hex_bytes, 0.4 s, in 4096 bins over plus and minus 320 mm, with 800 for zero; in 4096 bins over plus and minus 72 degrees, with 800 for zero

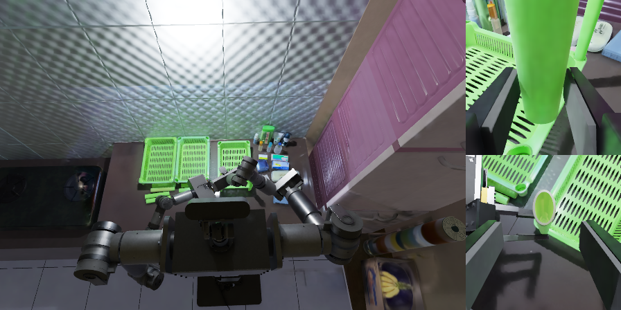R -47 1129 470, -24 88 42, 86 -1 50, 42. L -64 1257 490, 81 35 47, 50 -1 -86, 23. Camera 1419, 0 89 46, 100 0 0

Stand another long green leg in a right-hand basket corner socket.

7F98028497FD7FF80395C800800800800800800FFF
